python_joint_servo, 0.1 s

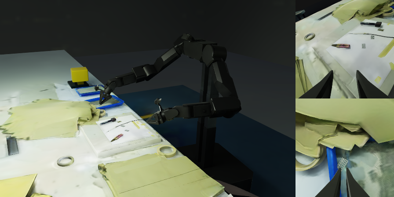R joints -46 23 36 -45 -41 1 48, 645 -303 59, 55 7 -83, 12 -99 0, 9. L joints 10 -46 -12 87 33 -30 -18, 485 314 149, 77 -48 -42, -60 -78 -20, 40. Camera 1006 1677 819, -33 -88 -34, -94 35 0
right.servo_j([-0.810, 0.405, 0.626, -0.786, -0.708, 0.020, 0.833])
right.gripper.move(0.009)
left.servo_j([0.183, -0.801, -0.211, 1.519, 0.581, -0.527, -0.319])
left.gripper.move(0.040)

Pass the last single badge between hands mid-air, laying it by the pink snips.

right.servo_j([-0.826, 0.392, 0.633, -0.735, -0.702, 0.043, 0.812])
right.gripper.move(0.008)
left.gripper.move(0.041)
